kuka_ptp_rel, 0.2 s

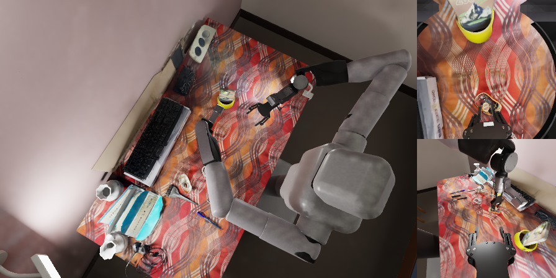R joints 51 101 -81 -126 61 -1 27, 328 -180 197, 41 74 -53, 87 -49 -1, 62. L joints -81 3 108 -53 -32 45 -58, 491 -15 38, -1 -5 -100, -100 0 1, 29. Camera 369 198 1252, 9 -17 -98, -88 -47 0

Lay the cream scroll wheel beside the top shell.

R: GRIP(62.5)
L: PTP_REL {A1 0.35, A2 0.01, A3 0.01, A4 0.08, A5 0.02, A6 -0.10, A7 0.31}
L: GRIP(29.3)
